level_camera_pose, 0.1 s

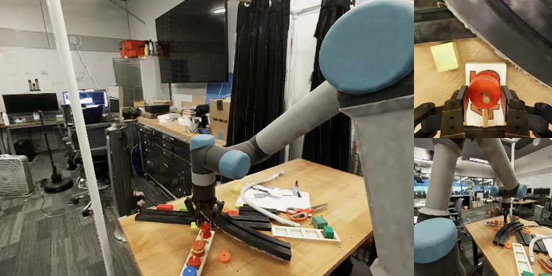R -17 462 634, 0 100 0, 97 0 -25, 33. Camera 524, -1 25 97, 100 2 0
R496615409500600500597500475033

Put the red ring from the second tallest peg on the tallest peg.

R496617408500600500597500475000
